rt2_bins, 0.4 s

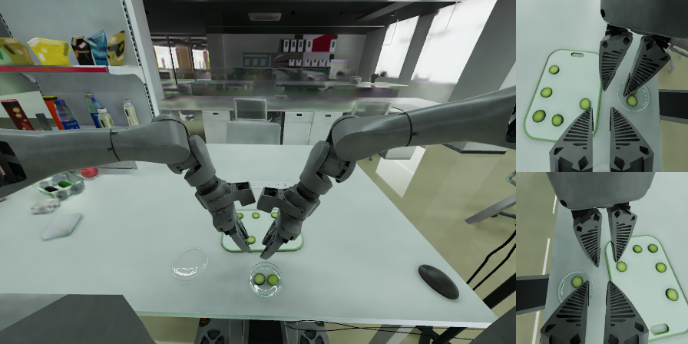R 143 -3 64, 5 38 -92, 99 -13 0, 41. L 169 60 63, 4 -36 -93, -99 -14 1, 40. Base. Camera -240 26 557, 87 -1 -50, -1 -100 1

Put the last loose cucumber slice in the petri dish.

0 151 140 126 119 129 114 166 163 141 126 140 130 142 166 128 128 128
